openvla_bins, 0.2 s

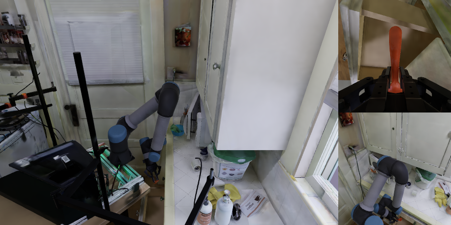R -97 473 1470, 30 94 -18, 94 -25 25, 14. Camera 969, 0 -88 -48

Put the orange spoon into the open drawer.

125 141 121 113 136 123 0
